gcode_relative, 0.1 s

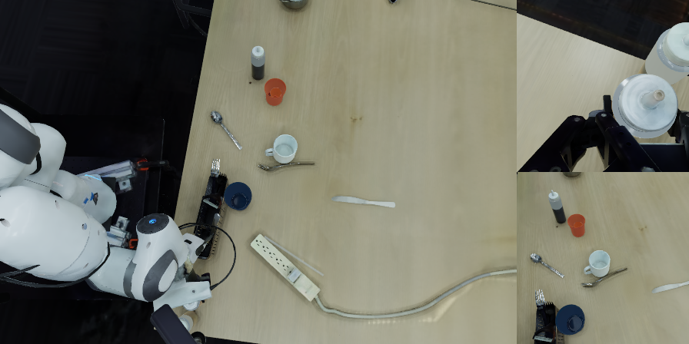R 331 -277 133, 14 -55 -82, -97 -26 0, 48. Camera 513 -163 1166, 0 24 -97, 100 1 0

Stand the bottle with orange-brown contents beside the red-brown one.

G91 G1 X-1.5 Y-1.0 Z-3.9 A0.0 B0.0 C0.0 S9.0
